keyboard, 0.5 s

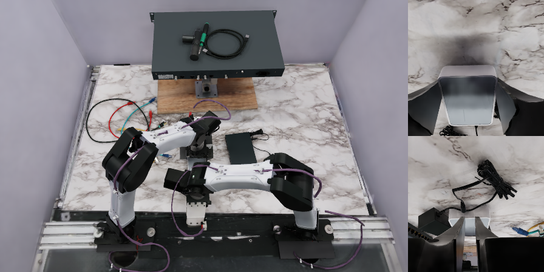R -23 914 310, -4 99 14, -100 -3 -5, 13. L -27 943 434, -1 96 27, 100 0 5, 70. Camera 965, 0 87 49, 100 0 0

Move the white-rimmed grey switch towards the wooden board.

R> w1 x1 L> x10
